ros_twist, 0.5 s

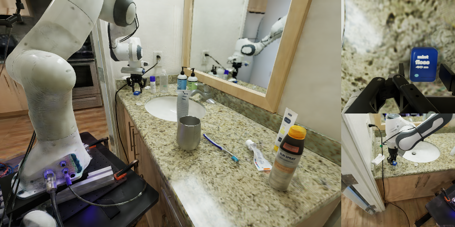R 576 357 21, 1 1 -100, -52 86 0, 55. Camera -96 -579 392, 66 61 -43, 68 -73 2

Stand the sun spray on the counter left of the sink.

twist: {linear: {x: 0.000, y: 0.001, z: 0.057}, angular: {x: -0.01, y: 0.00, z: 0.01}}
gripper: {position: 0.071}
